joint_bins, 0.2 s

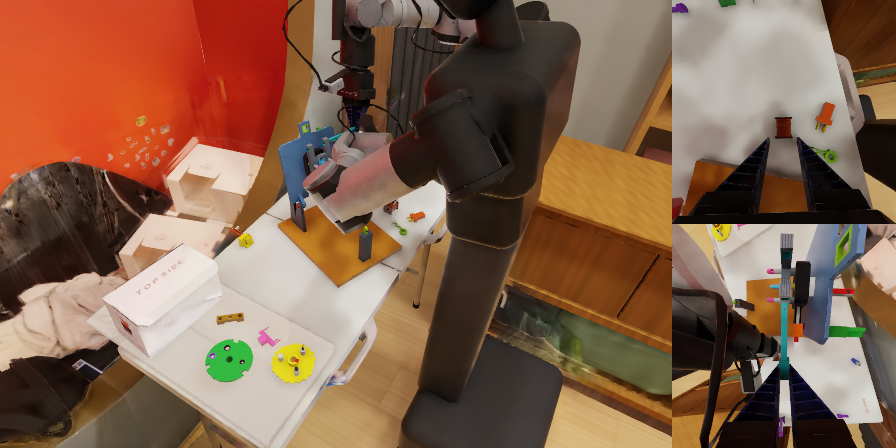R joints -74 -57 51 -95 -99 89 -108, 364 -120 267, -13 35 -93, 93 -28 -24, 14. L joints -54 18 -69 -87 57 58 114, 254 -136 57, -8 -50 -86, -99 16 0, 41. Camera -172 843 942, 38 -62 -68, -85 -53 0

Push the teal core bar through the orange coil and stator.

128 128 128 128 128 128 128 0 128 125 126 133 128 125 129 102
